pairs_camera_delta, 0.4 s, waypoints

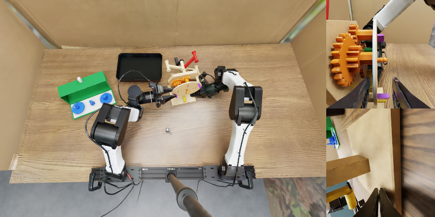R 165 -77 945, -81 27 51, 58 25 78, 0. L 47 -73 801, 99 -16 1, 16 94 -31, 29. Camera 893, -1 -33 -94

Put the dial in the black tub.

R: position x=+12 y=+15 z=+23 rotation rx=-1.3 ry=+4.7 rz=-2.9 | L: position x=+4 y=-7 z=+1 rotation rx=-1.0 ry=-0.5 rz=-2.4 grip=+1
